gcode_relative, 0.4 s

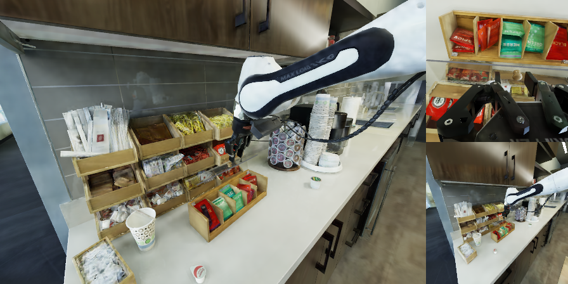R 686 71 236, 27 0 -96, -19 98 -5, 44. Camera 242 452 493, 80 -50 -32, -54 -84 -4

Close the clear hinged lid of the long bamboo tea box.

G91 G1 X-0.4 Y0.0 Z0.2 A0.0 B0.0 C0.0 S43.9
